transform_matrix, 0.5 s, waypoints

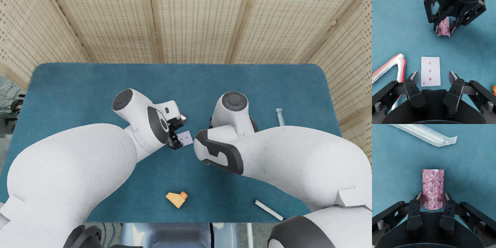R 530 -121 18, 0 0 -100, -92 -38 0, 44. L 513 39 64, 3 -42 -91, -92 -36 14, 66. Camera 248 2 856, 37 1 -93, 6 -100 2
right matrix: 0.384 -0.923 0.001 0.530 -0.923 -0.384 -0.005 -0.121 0.005 0.000 -1.000 0.018; gripper: 0.044
left matrix: 0.387 -0.922 0.025 0.513 -0.832 -0.361 -0.421 0.039 0.397 0.142 -0.907 0.064; gripper: 0.066

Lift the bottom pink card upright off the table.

right matrix: 0.384 -0.923 -0.002 0.527 -0.923 -0.384 -0.005 -0.121 0.004 0.003 -1.000 0.024
left matrix: 0.380 -0.924 0.033 0.512 -0.824 -0.355 -0.441 0.041 0.420 0.141 -0.897 0.064
